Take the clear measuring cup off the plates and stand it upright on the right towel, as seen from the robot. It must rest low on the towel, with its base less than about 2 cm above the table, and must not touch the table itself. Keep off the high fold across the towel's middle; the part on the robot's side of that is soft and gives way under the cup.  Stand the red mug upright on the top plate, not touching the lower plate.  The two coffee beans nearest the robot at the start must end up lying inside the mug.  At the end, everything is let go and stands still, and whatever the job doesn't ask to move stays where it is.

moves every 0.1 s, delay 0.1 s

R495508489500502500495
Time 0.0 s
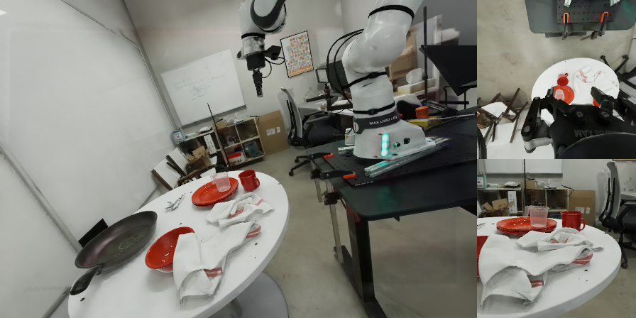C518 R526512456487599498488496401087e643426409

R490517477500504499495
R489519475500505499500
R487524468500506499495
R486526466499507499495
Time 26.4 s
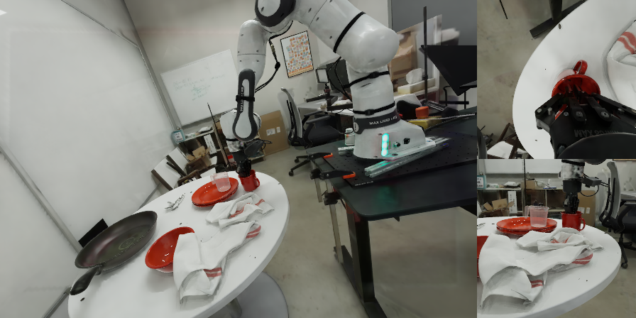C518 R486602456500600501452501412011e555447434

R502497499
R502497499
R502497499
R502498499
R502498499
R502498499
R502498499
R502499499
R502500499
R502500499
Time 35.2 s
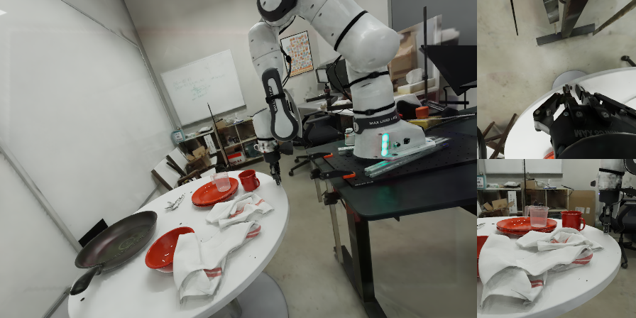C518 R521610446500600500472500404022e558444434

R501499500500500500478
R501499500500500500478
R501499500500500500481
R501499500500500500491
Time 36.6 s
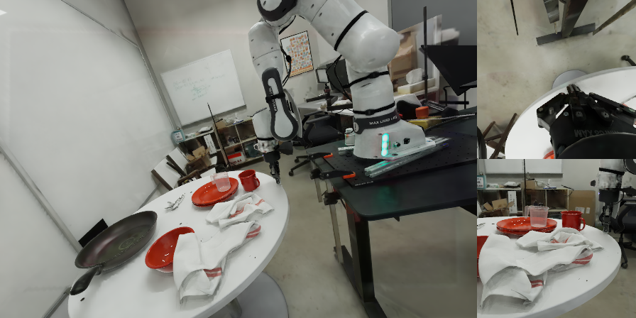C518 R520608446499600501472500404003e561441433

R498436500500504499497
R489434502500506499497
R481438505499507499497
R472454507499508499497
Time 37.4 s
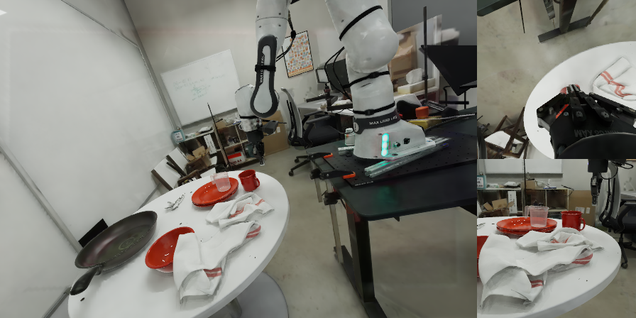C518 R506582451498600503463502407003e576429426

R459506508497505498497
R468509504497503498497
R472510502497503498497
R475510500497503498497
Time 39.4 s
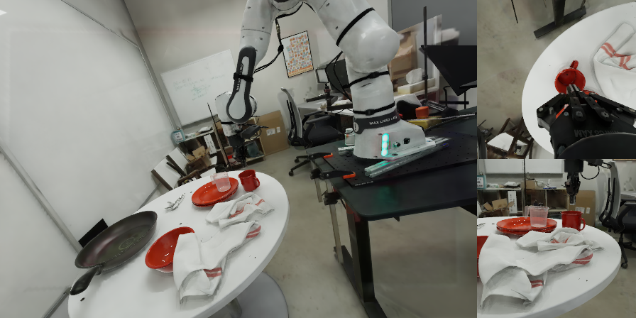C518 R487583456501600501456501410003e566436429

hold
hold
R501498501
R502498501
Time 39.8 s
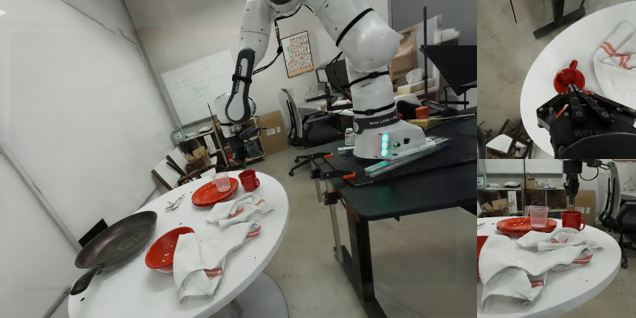C518 R486584456501600500456500410003e565437430

R502498501
R502498501
R502498501
R502498501
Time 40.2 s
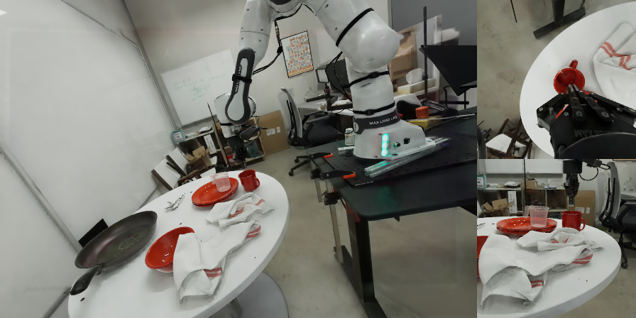C518 R486584456501600500456500410003e565437430

R502498500
R502498500
R502498499
R502498499
R502499499
R502499499
R502500499
R502500499
hold
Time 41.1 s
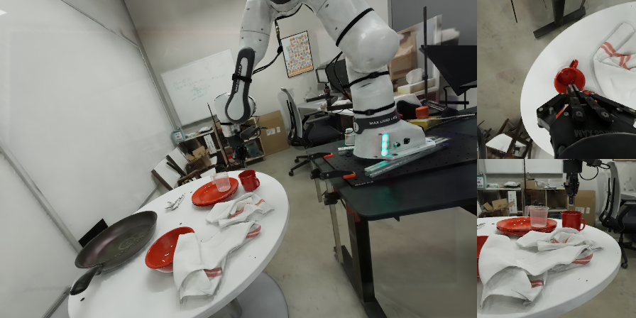C518 R487584456501600500456500410003e565437430

hold
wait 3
R499513500
R499525500
R498525501
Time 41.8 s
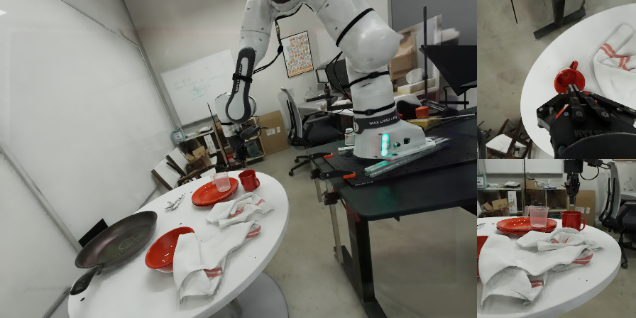C518 R488585456502600500457500410003e564438430

R496531502
R494532503
R493531503
R492526504
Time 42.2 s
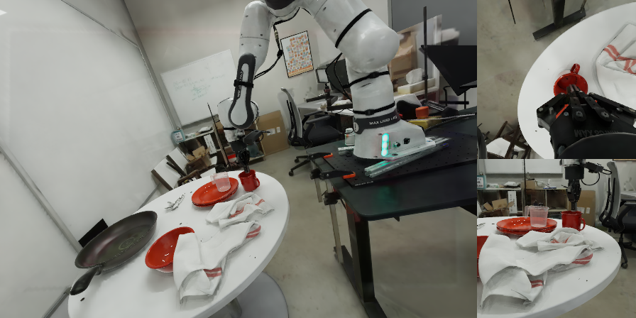C518 R489591455502600499457500410003e562440431

R491523505
R490520506
R489519507
R489519507
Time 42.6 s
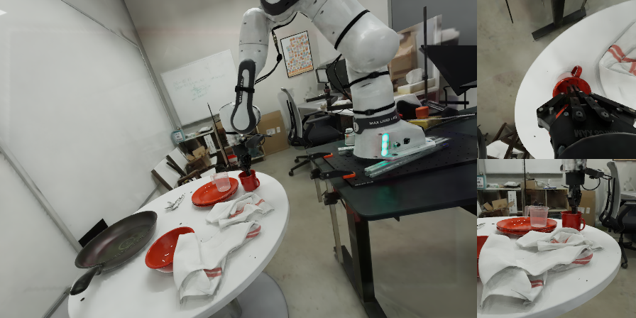C518 R489595454502600499457500410003e559442432

R490517507
R490517507
R490518507
R490516507
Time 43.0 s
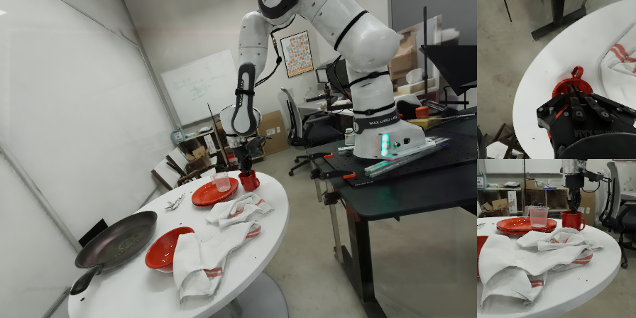C518 R489598454502600499457500410003e558444433

R491514507
R491512507
R491510507502500501514
R491509507502500501507
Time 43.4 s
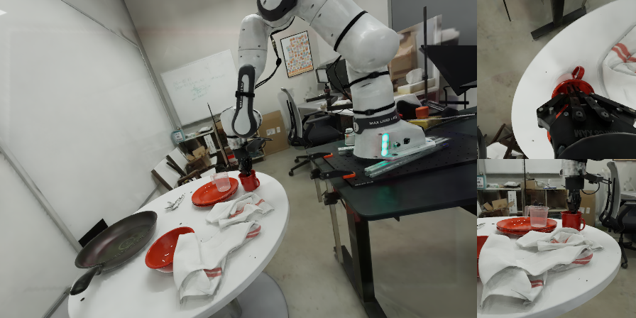C518 R489599454502600499456499410004e557445433

R491509507502500501506
R492508506
R494507504
R496504501
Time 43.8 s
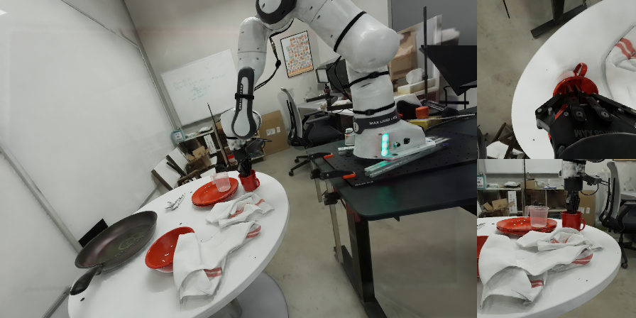C518 R487601456501600500456500410010e555447434

hold
hold
R501498500
R502498500
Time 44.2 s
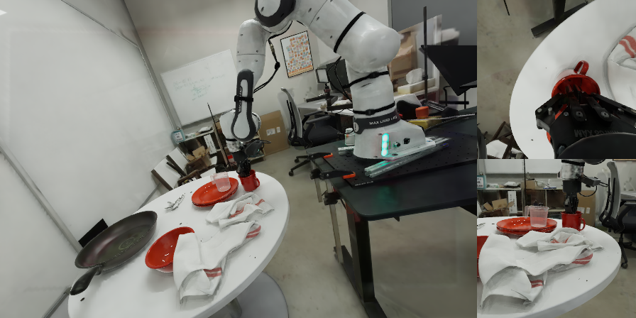C518 R486602456501600500457501410010e554447433

R502498500
R502498499
R502498499
R502498499
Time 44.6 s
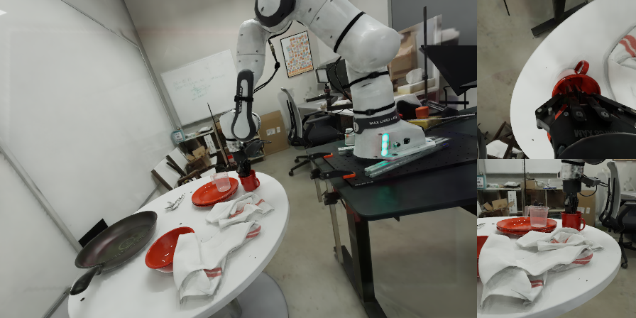C518 R486602456501600501457501410010e554447433

R502498499
R502498499
R502498499
R502498499
R502498499
R502498499
R502499499
R502499499
hold
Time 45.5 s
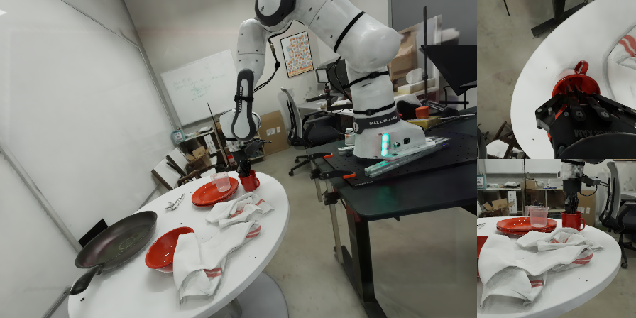C518 R486601456501600501456501410010e555447433

hold
hold
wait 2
R500484500
R500468500
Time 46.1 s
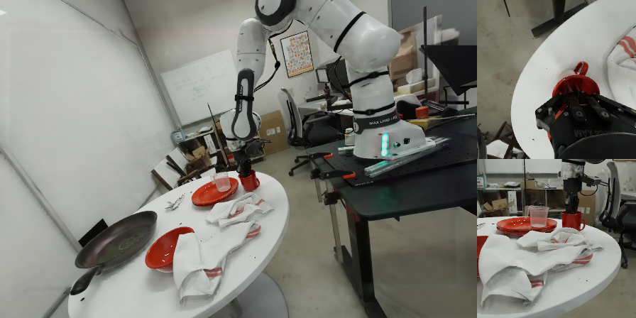C518 R486601456500600501456501410010e556445433

R501452500500501500500
R502441499500502499500
R495440498500504499507
R487443497500506498507
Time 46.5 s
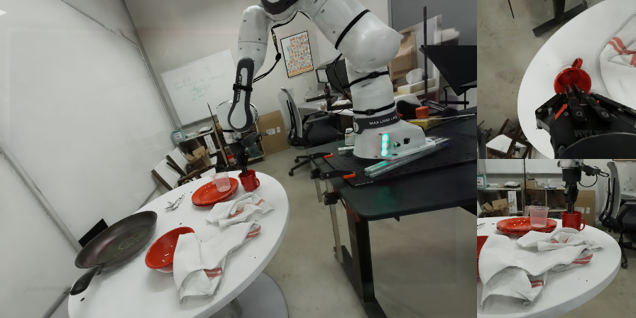C518 R485587457500600502455501411012e562440430

R473462496500506498509
R461479497500506498500
R461494500500505498500
R456505503500504498500
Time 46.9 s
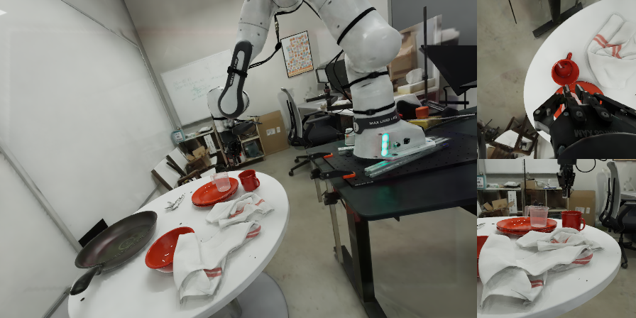C518 R477574456500600502450502414021e565437427

R451511505500504498500
R454514506500504498500
R451514506500504497510
R451514506500504497510
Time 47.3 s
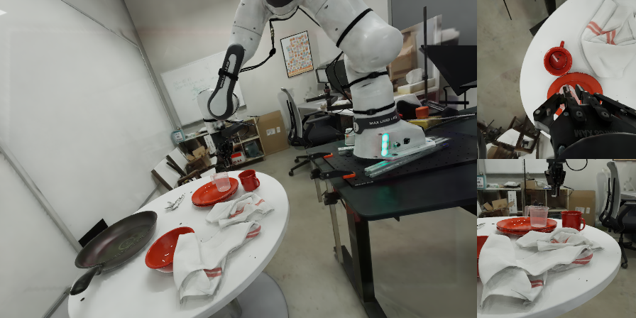C518 R467575456501600503447503415023e560440428

R452513506500503498507
R463512505
R468512504500502498500
R472512503500502498500
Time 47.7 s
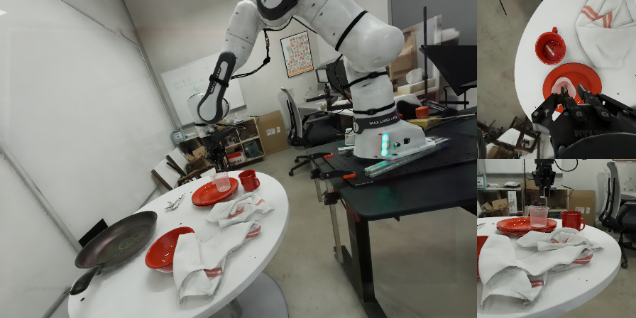C518 R457576457501600503444503417031e553447428

R473510503500502498500
R476510502
R478510502
R481510502
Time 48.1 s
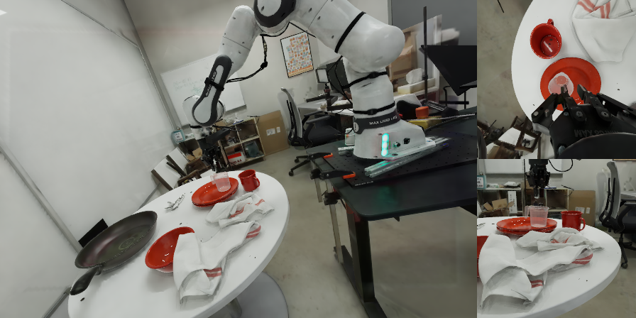C518 R452576458501600504443504418031e551450429

R482510501499502498500
R482510501
R482510501
R485510500
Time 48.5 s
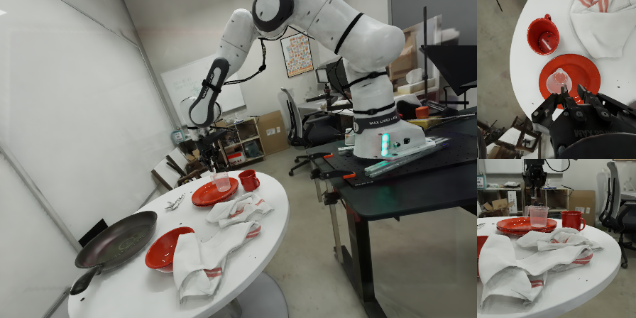C518 R449576458502600504443504418031e549452429

R489510499
R492510499
R493510499
R493509499
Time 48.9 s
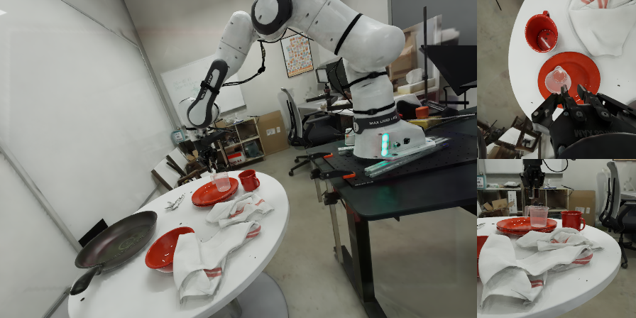C518 R448576458502600504442504418031e548454429

R494509498
R494508498
R495506498
R497503499
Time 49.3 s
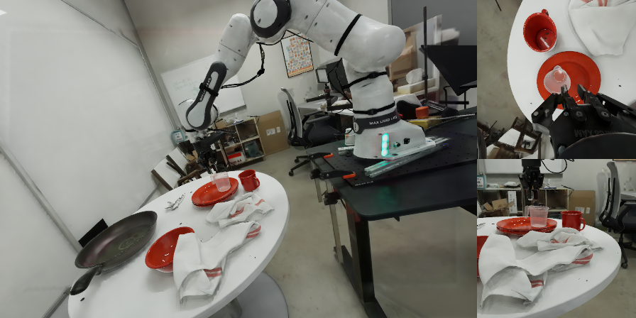C518 R447578458503600503442504419031e546455429

hold
hold
R501498500
R502498500
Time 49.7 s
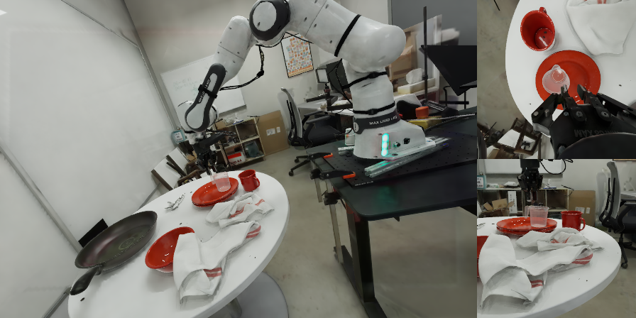C518 R446579458503600503442504419031e546456429

R502499500
R502499500
R502499500
R502499500
R502499500
R502499500
R502510500501500501500
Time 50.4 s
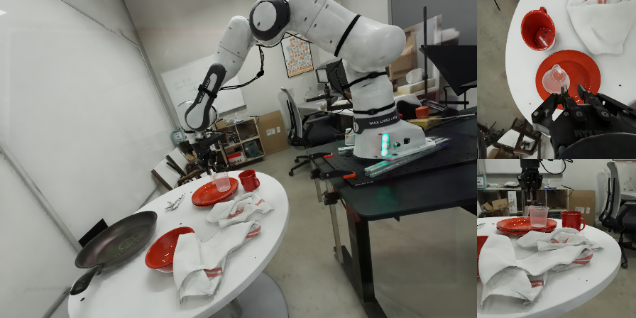C518 R446579458503600503442504419031e545456429

R503519500
R502526500502500502500
R500524500503500502500
R499523501503500502500
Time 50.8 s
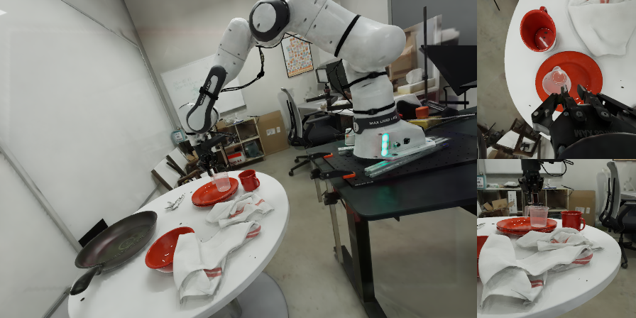C518 R447584458504600503442505419031e545458429

R498520501502500502500
R497518501502500502500
R497516502502500502500
R496515502502500502500
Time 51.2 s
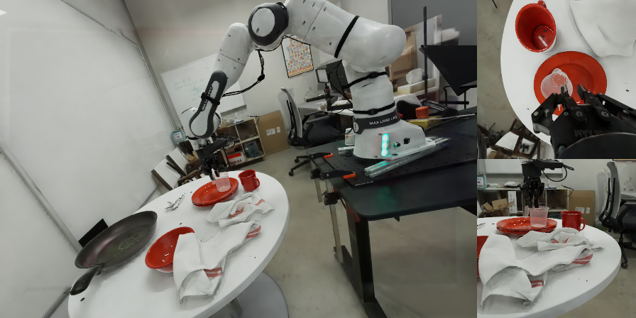C518 R448588458504600503442505418031e543459429

R496515502502500502500
R496515502502500502500
R495514502502500502500
R495511502502500502500
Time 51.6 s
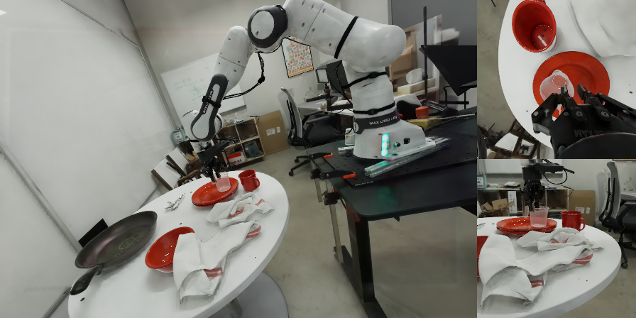C518 R448591458504600503442505418031e543461429

R494508502502500502500
R494506502502500502500
R494505502502500503500
R494504502502500503500
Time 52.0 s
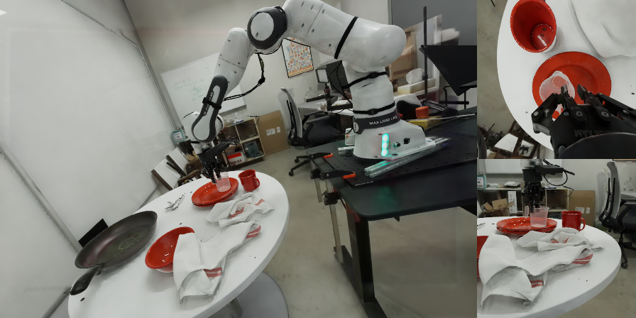C518 R448591458504600503442505418031e542461429

R494505502
R497505501
R499504501
hold
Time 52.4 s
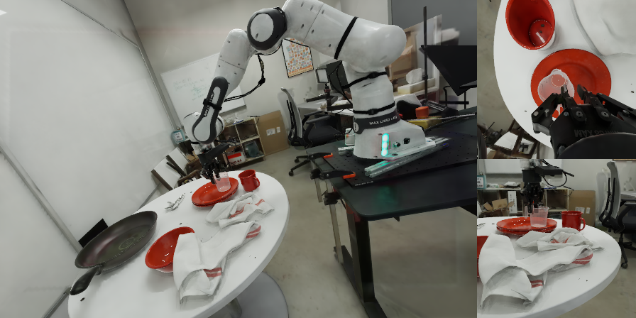C518 R447593458501600504443504418031e542462429

hold
hold
hold
hold
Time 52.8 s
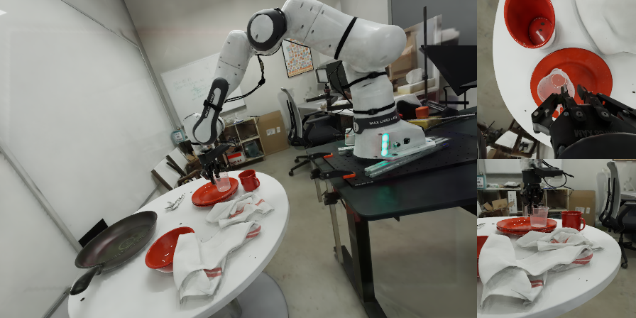C518 R447593458501600505443505418031e542462429

hold
hold
hold
hold
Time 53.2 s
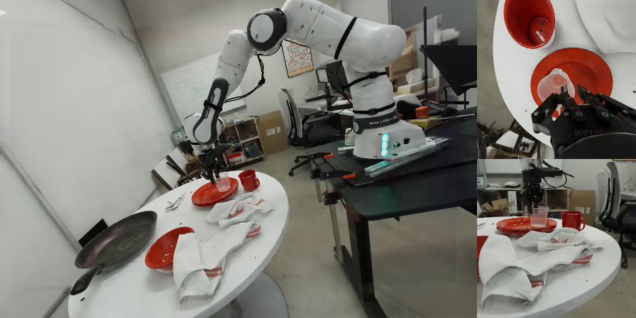C518 R447593459501600505442505419031e542462429

hold
R501498499500500499469
R501498499500500499469
R501498499500500499472
R501498500500500499482
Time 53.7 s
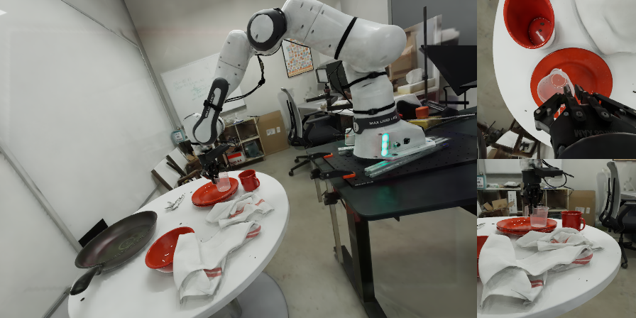C518 R447593458501600505442505418008e542462429

R501498500500500499492
hold
hold
hold
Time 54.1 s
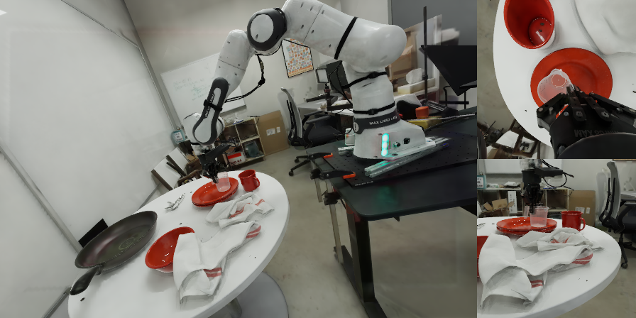C518 R447593458501600505442505418004e542462429

hold
hold
hold
hold
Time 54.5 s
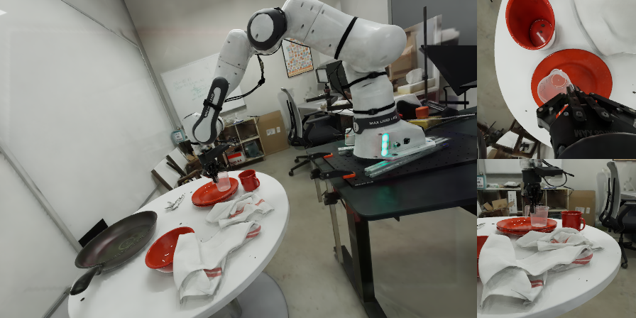C518 R447592458502600505442505418004e542462429

R499483501500498500496
R499466501500496500496
R501450498500488500496
R503441495500481500496
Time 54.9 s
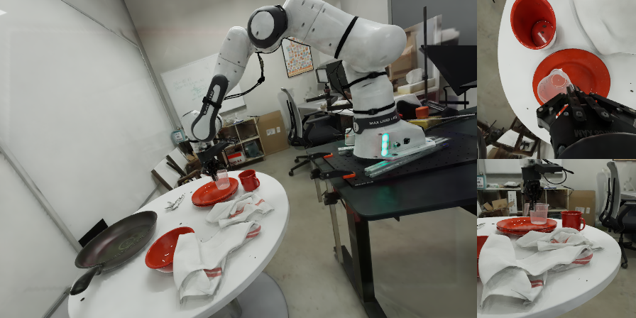C518 R446586459502600506445506417004e544458428

R513448485500475500496
R523459475500473500496
R533477465499474500496
R539490461499475500496
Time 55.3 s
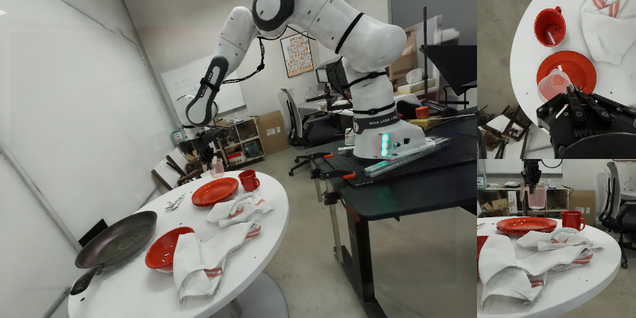C518 R450571453502600508468508406004e551448426

R535497464499479501496
R534500465500480502496
R533500464500480502496
R530499467500481502496
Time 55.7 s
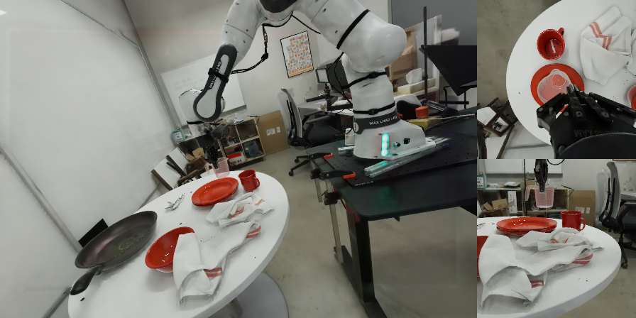C518 R460571442502600508486509401004e558441423

R530497465500481502496
R530496465500480503496
R528496467499481503496
R529496466499481503496
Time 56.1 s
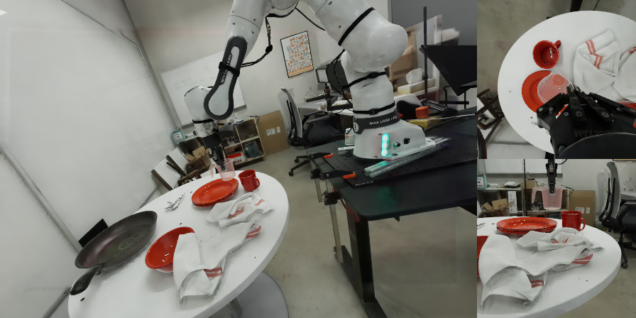C518 R468571433501600509501509400004e563437420

R529496465499480503496
R526496468500481503496
R527496467500481503496
R528495465500480503496
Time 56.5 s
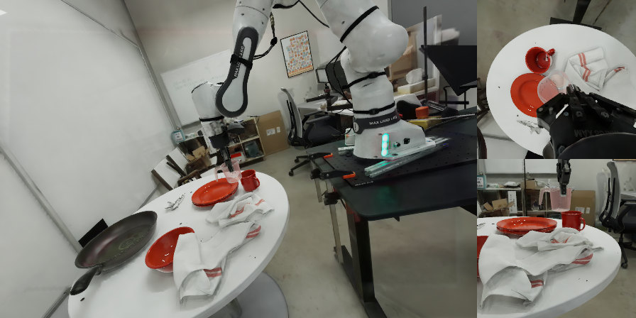C518 R477571424501600509518509402004e568432417

R525495468499481504496
R526494466499481504496
R527494466499480504496
R524494468500481503496
